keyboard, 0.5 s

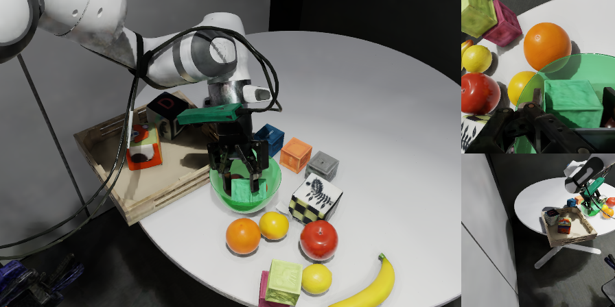R 22 670 537, 12 77 -63, -78 47 42, 67. Camera 746, 0 73 69, 100 0 0

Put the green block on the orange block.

> a1 r2 w2
